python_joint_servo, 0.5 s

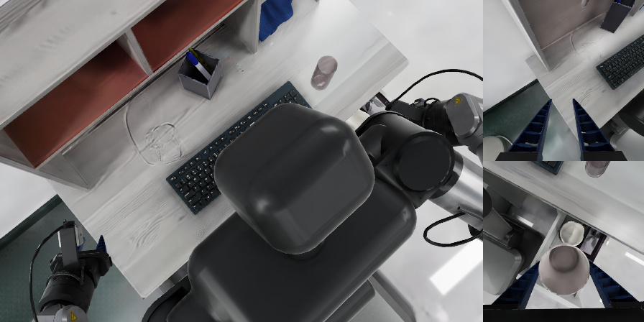R joints 56 -31 -31 -104 97 -57 8, 4 -456 55, 30 17 -94, 50 -87 0, 81. L joints 30 57 20 -130 -103 -56 -62, 284 320 199, 51 -36 -79, -57 -82 0, 38. Camera 48 69 1246, 14 -12 -98, -66 -75 0
right.servo_j([0.984, -0.537, -0.534, -1.818, 1.692, -0.990, 0.143])
right.gripper.move(0.081)
left.servo_j([0.531, 0.995, 0.346, -2.267, -1.792, -0.969, -1.089])
left.gripper.move(0.038)

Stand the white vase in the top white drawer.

right.servo_j([0.992, -0.507, -0.511, -1.789, 1.697, -0.975, 0.093])
right.gripper.move(0.040)
